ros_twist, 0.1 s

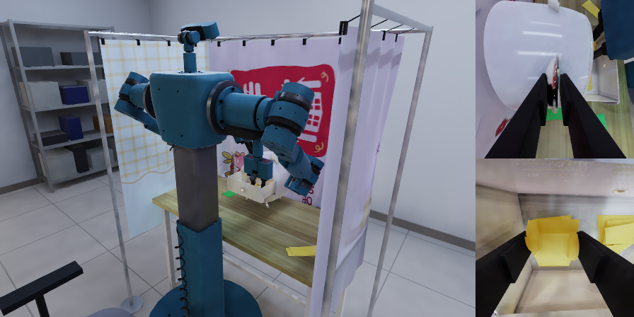R 346 -53 140, 10 3 -99, -1 100 3, 49. L 462 73 266, 0 -53 -85, -100 -1 1, 12. Camera -692 -782 750, 72 60 -34, 64 -77 0

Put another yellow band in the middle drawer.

right_twist: {linear: {x: 0.000, y: 0.000, z: 0.000}, angular: {x: -0.02, y: 0.01, z: 0.02}}
right_gripper: {position: 0.044}
left_twist: {linear: {x: 0.000, y: 0.000, z: 0.000}, angular: {x: 0.00, y: 0.00, z: 0.00}}
left_gripper: {position: 0.007}
